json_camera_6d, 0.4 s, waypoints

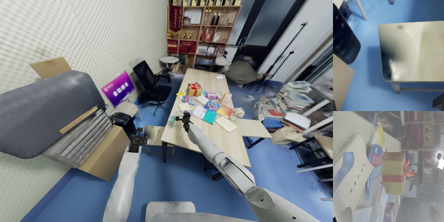R 193 28 986, -3 -57 82, 9 -82 -56, 65. L -228 229 828, -6 -8 99, 99 13 7, 89. Base. Camera 875, 1 -71 -70
{"right": {"position": [0.193, 0.028, 0.986], "rotation": [-0.996, -0.055, -0.075, 0.087, -0.822, -0.562], "gripper": 0.065}, "left": {"position": [-0.228, 0.229, 0.828], "rotation": [0.131, -0.988, -0.075, 0.989, 0.126, 0.074], "gripper": 0.089}, "base": [0.000, 0.000, 0.000]}

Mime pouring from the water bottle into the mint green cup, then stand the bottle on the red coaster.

{"right": {"position": [0.196, 0.026, 0.988], "rotation": [-0.999, -0.002, -0.048, 0.029, -0.829, -0.558], "gripper": 0.050}, "left": {"position": [-0.228, 0.229, 0.828], "rotation": [0.131, -0.988, -0.075, 0.989, 0.126, 0.074], "gripper": 0.089}, "base": [0.000, 0.000, 0.000]}
